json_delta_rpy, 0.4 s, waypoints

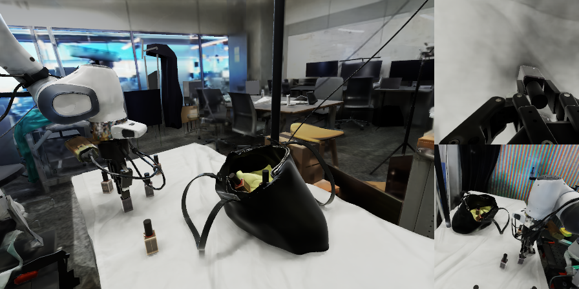R 388 159 66, 0 1 -100, -18 98 1, 28. Camera 322 -469 389, 50 80 -32, 84 -55 -5

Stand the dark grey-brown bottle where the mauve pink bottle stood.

{"arm": {"position": {"x": -0.4, "y": 0.7, "z": 18.1}, "rotation": {"roll": -0.4, "pitch": 0.1, "yaw": -0.1}, "grip": 0.53}}
